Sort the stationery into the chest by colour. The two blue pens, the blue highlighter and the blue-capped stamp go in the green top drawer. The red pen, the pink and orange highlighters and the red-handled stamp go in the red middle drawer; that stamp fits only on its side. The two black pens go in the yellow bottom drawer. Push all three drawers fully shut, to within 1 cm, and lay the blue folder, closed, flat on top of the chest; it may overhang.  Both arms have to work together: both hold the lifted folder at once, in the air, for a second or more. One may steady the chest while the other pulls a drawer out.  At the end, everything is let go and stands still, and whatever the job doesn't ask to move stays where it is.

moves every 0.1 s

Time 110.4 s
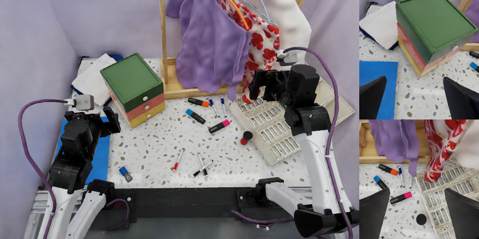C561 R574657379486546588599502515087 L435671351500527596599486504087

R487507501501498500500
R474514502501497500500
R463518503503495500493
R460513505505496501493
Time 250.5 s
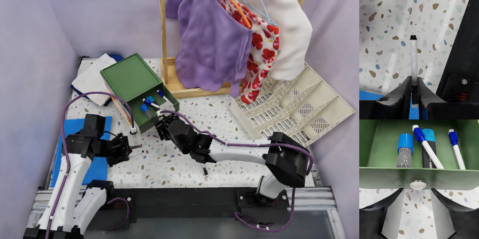C561 R482697364445534576580494560043 L457707328562577517530496405010

R477478530503500508500
R477478530503500507500
R477478530504500507500
R477478530504500506500
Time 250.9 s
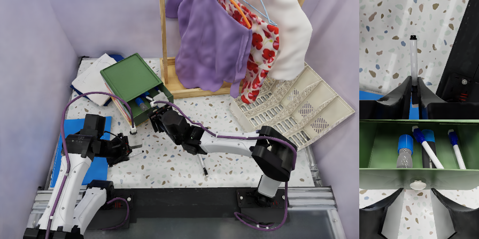C561 R476697372445533577580496559043 L457707328562577517530496405010

R479479529503499506500
R484480521503499505500
R486481519503499505500
R488482517503500504500
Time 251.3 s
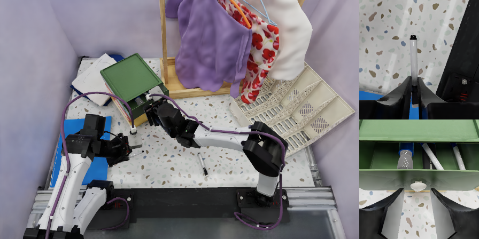C561 R472696378444532577580497560043 L457707328562577517530496405010

R487483518503500504500
R489484516503500503500
R491484514503500503500
R492484513503500503500
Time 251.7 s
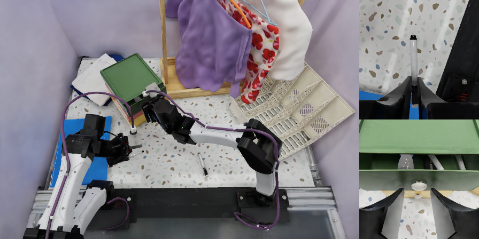C561 R469696381444532577580497559043 L457707328562577517530496405010

R492484513502500504500
R494484511502500504500
R495484511502500504500
R494485511502500503500
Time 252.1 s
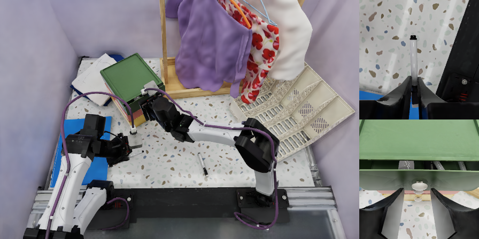C561 R468696383444532576580497560043 L457707328562577517530496405010

R494485510503500504500
R495485509503500504500
R497485507503501503500
R498483506503501504500
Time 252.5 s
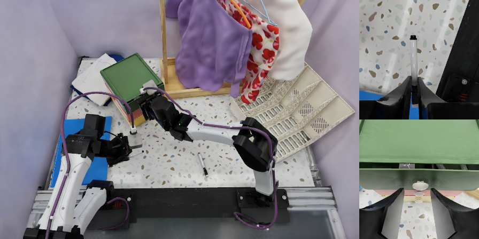C561 R467697384444532576580497560043 L457707328562577517530496405010

R498483507503501504500
R498483506503501504500
R498484506503501504500
R499487505502501503500
R499491503
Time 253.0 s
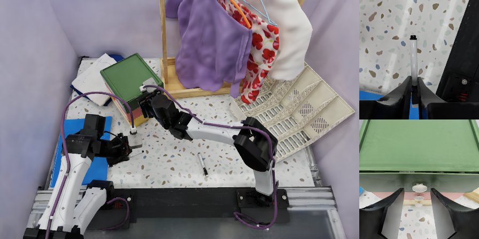C561 R466694385443530577580498560043 L457707328562577517530496405010

R500494502
R500496501
R500498501
hold
